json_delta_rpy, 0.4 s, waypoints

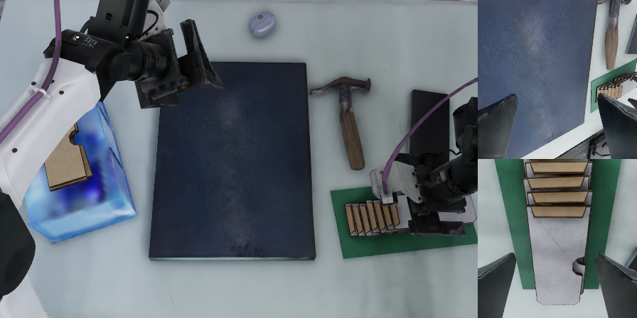R 257 -310 65, -5 33 -94, 99 10 -1, 84. L 420 84 175, 42 -51 -75, 2 -82 57, 84. Camera -4 2 880, 39 1 -92, 2 -100 0

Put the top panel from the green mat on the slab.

{"right": {"position": {"x": 1.9, "y": 3.2, "z": -14.7}, "rotation": {"roll": 0.3, "pitch": 0.3, "yaw": 0.1}, "grip": 1.00}, "left": {"position": {"x": 0.2, "y": -0.1, "z": 0.2}, "rotation": {"roll": 0.0, "pitch": -0.1, "yaw": 0.0}}}
